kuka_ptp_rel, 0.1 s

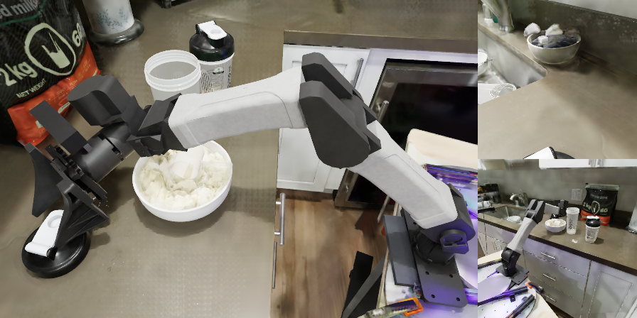R joints -2 141 119 0 -54 -17, 634 104 48, 58 79 -23, 80 -60 -2, 74. Camera 317 325 493, 8 -66 -75, -99 -13 0

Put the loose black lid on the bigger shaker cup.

GRIP(72.0)
